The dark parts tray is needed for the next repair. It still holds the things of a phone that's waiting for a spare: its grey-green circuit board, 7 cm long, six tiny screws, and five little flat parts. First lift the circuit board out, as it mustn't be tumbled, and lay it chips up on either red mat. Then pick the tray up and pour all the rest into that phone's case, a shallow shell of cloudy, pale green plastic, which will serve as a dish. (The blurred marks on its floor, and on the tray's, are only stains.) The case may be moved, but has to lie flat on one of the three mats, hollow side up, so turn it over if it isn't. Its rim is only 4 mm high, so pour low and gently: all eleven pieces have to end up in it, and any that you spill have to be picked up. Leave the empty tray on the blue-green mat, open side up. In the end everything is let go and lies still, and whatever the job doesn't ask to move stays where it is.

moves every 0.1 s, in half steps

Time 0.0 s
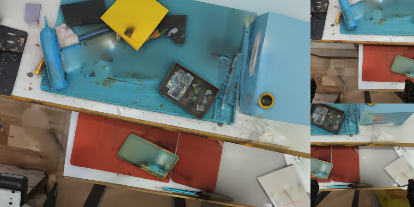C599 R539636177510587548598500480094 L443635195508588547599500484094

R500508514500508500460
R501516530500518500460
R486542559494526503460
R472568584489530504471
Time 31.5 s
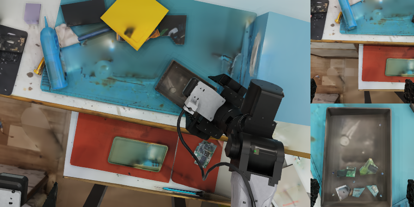C599 R520690226458586530555498584093 L443635195508588547599500484094

R503526506
R502536498
R500544488
R496540478490500502500
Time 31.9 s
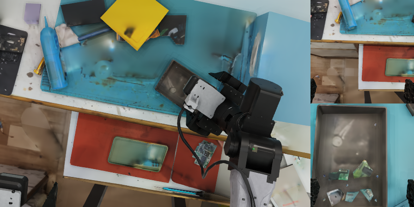C599 R521693227459585532555496584093 L443635195508588547599500484094

R495532472486500502500
R495522474488500502500
R496518476488500502500
R496518478490500502500
R496516478490500502500
R496516478490500502500
R496516478490502502500
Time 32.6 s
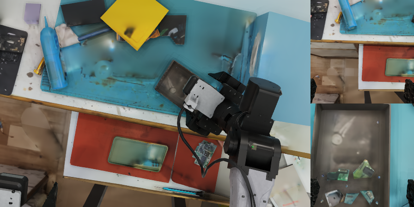C599 R521694227458586531554497584093 L443635195508588547599500484094

R496516478490502502500
R497514480492502501500
R498506488494502501500
R499500492
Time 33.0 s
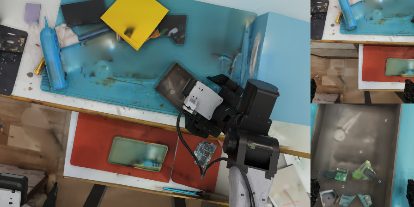C599 R520696225458586528555499584093 L443635195508588547599500484094

R499498496
R499498496
R499498496
R499498496
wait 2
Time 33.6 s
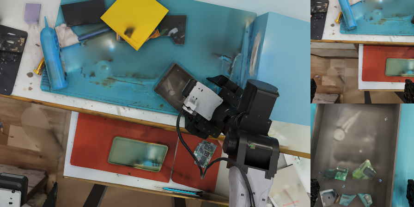C599 R520696224457586527555501584093 L443635195508588547599500484094

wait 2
R500496502
R500496502
R500482498500500500500
R499466496496500501500
R502454498500506500500
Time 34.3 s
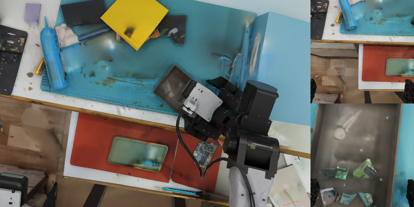C599 R520696223457587525555504583093 L443635195508588547599500484094

R505440505506512497500
R501440496510518496500
R498434480511520496500
R497444484511514496500
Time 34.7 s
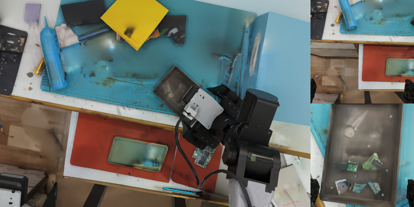C599 R519691218458587525561507579093 L443635195508588547599500484094

R503456506515508495500
R505472519513504496500
R505482519511502494500
R505482519513502494500
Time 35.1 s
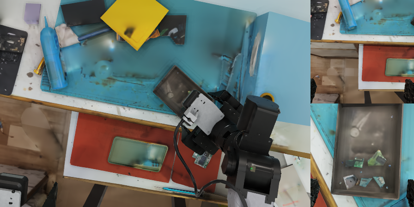C599 R519689217459587526564507577093 L443635195508588547599500484094

R505480519513500496500
R503480518511500496500
R502480514511500496500
R502484510508500497500
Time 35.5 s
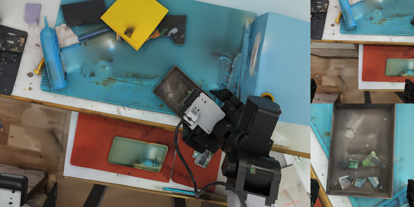C599 R520688219461587530564503577093 L443635195508588547599500484094

R499488508506500499500
hold
hold
R498504500
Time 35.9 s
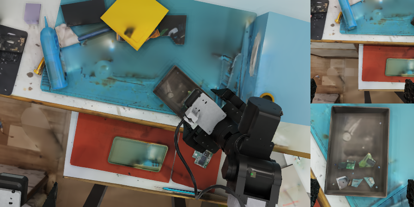C599 R520687220461587532564501577093 L443635195508588547599500484094

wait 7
R499504508504504497500
R499506516507508495500
R494512513507508495500
R491512508505506495500
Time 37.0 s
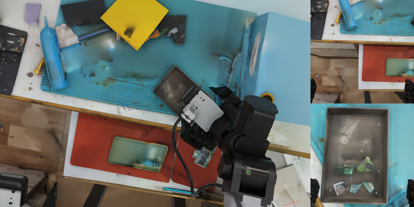C599 R519689221462586533566500575093 L443635195508588547599500484094

R495508505506504497500
R497504505506502499500
R501510504506502499500
R501514504506500499500
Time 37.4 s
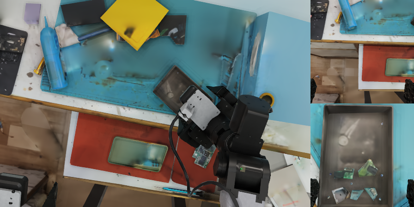C599 R518692221463586534567499575093 L443635195508588547599500484094

R500520502
R500522500502500500500
R499518494498500500500
R498514486494500501500
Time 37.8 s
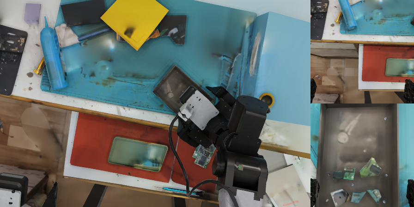C599 R518695221463586535567499575093 L443635195508588547599500484094

R498512488
R498510488
R498510488
R498510490
R498510490
R498510490
R498510490
R498508490
R499506492
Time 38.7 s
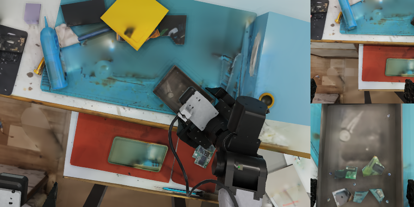C599 R518695220463586534567500575093 L443635195508588547599500484094

R499504496
hold
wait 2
R500502498500500500476
R500502498500500500476
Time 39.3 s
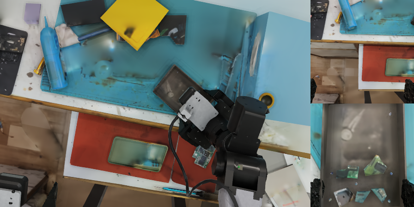C599 R518696220463586533567500575082 L443635195508588547599500484094

R500502498500500500487
R500502500500500500488
R500502498500500500488
hold
R499494496498500500490
R499488494
R499480496
R500472500
R500472500
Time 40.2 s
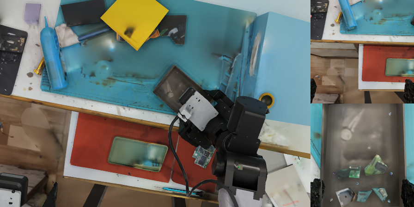C599 R518696219462587533567501575082 L443635195508588547599500484094

R502472500
R503474504
R503474506
R503474506
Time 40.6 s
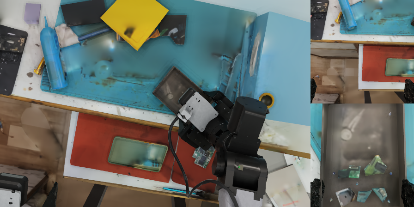C599 R518695219462587531567502575082 L443635195508588547599500484094

R503474506
R504476510
R504480513508500499490
R504486511508500499490
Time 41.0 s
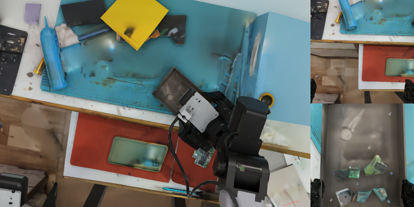C599 R517693218462587531567503575082 L443635195508588547599500484094

R503490508506500499490
R503490508506500499490
R503492508506500499490
R503492506
R501492506
R501492504
R501496504
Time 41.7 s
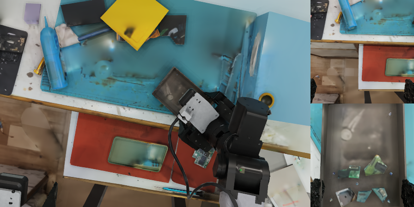C599 R518692219462587531567502575082 L443635195508588547599500484094

R501500504
hold
hold
hold
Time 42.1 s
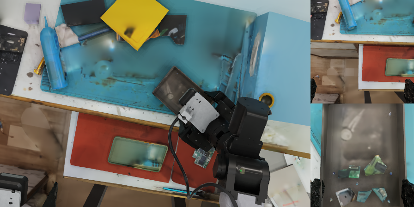C599 R518692219462587532567501575082 L443635195508588547599500484094

hold
hold
hold
R504502510500522500490
R508500523502544500490
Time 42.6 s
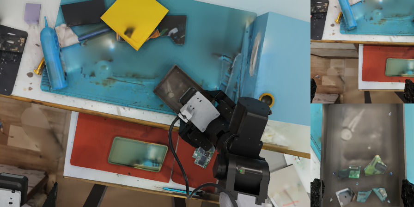C599 R518692220464586535570500572082 L443635195508588547599500484094

R508500525500562500490
R500502524500572502490
R496504521500574502490
R497506519500576500490
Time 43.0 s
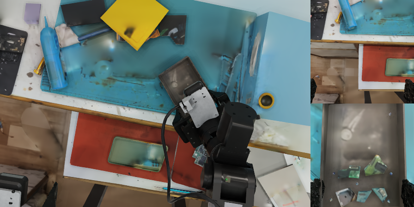C599 R517692223475587544588501548082 L443635195508588547599500484094

R499506518500574500490
R499506518500572500490
R496506513502556500490
R496508511502540498490
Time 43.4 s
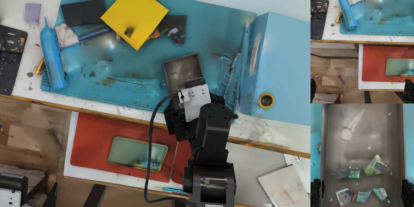C599 R515692225487587548598502522082 L443635195508588547599500484094

R499512506502524498490
R501514506503512495490
R504520501501508496490
R504526497499504496490
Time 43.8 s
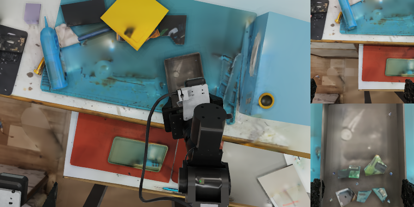C599 R515693225490587549599502517082 L443635195508588547599500484094

R502522498
R500518500
R500516500
R500516500
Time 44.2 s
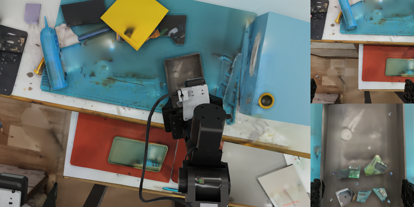C599 R515694225490587549599502517082 L443635195508588547599500484094

R502516500
R502516500
R500514500
R500510502
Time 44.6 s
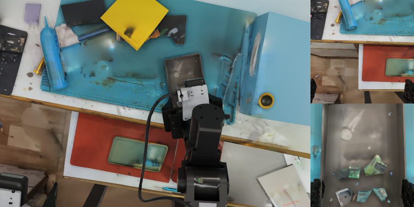C599 R515695225491587549599501516082 L443635195508588547599500484094

R500508500
R502508500
R502508498
R502508498
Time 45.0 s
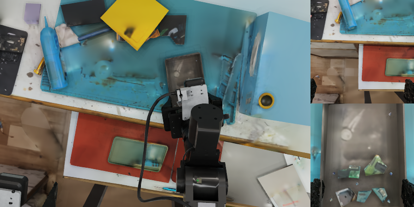C599 R515695225492587549599500515082 L443635195508588547599500484094

R500508498
R500508498
R500508498
R500506498
R500506500
R500506500
R500504500
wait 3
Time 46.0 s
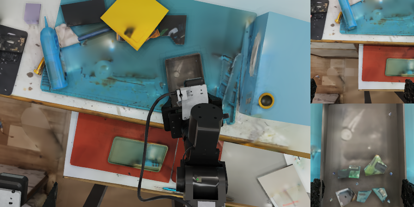C599 R515696225492587549599500515082 L443635195508588547599500484094

R500500500500500500514
R500500500500500500512
R500500500500500500510
hold
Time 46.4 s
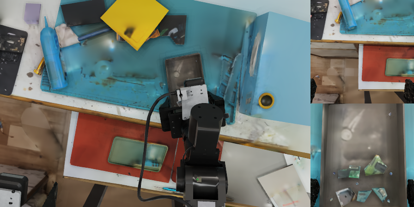C599 R515696225492587549599500515093 L443635195508588547599500484094

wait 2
R495472527527498505500
R491444552556494508500
R492430546575494511500
R493404540590492513500
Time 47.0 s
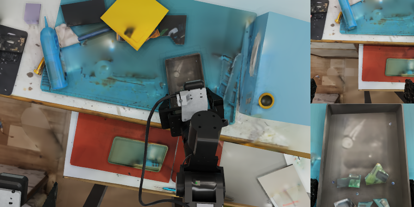C599 R514697227490577562599500517093 L443635195508588547599500484094

R494408525590492513500
R497410519588494513500
R502428512569496510500
R503446506552496509500
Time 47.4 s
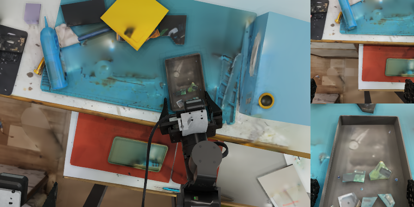C599 R513696225485557581598499518093 L443635195508588547599500484094

R507464505533500504500
R511482502519502503500
R511490502508502501500
R510502496500502502500
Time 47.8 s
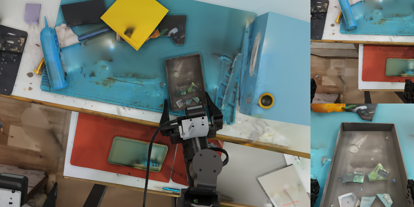C599 R513695225485550585598499518093 L443635195508588547599500484094

R509506494
R509504494
R509502494
R509502494
R509502494
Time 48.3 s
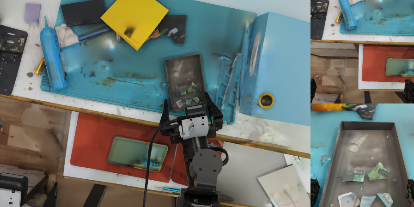C599 R513695225485551585598499518093 L443635195508588547599500484094

R509502494
R508500497
R502496500
R500496500
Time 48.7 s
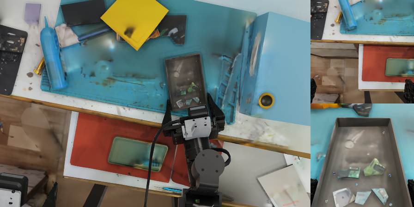C599 R515696224486551585599500517093 L443635195508588547599500484094

R498496500
R498496500
R498496500
R498496500
R498496500
R498496500
R498496500
R500496500
R500496500502500500476
R500496500502500500476
